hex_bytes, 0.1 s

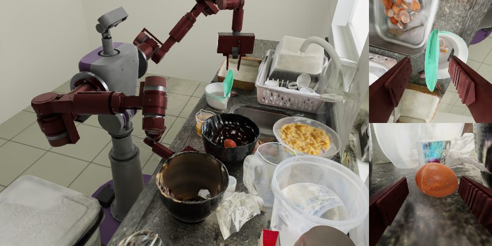R 95 802 792, 81 16 -56, -57 0 -82, 61. L 230 576 1313, -1 100 0, -100 -1 4, 44. Camera 975, 0 56 83, 100 0 0

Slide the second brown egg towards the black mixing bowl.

7F77FF81980080080058A800800800800800800848
